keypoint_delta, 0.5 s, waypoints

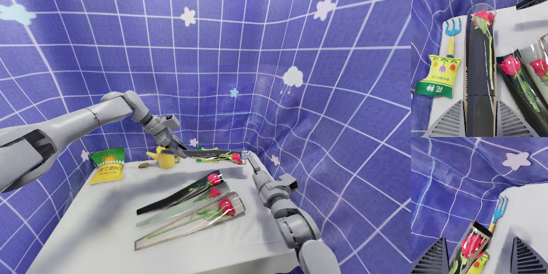R 221 477 539, -5 24 97, 37 91 -21, 96. L -106 450 616, 54 82 20, 10 17 -98, 48. Base. Camera 619, 0 51 86, 100 0 0

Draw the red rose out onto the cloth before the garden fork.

R500500500500500500500500500 L527484514481502541494515456 B500500500
